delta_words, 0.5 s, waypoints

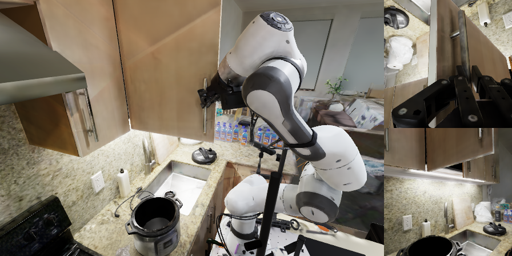R 50 180 645, -35 68 64, -88 0 -48, 12. Camera 1081, 0 39 92, 100 0 0

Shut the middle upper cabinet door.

R right 30 away 134 tipaway 1 ccw 2 close 12
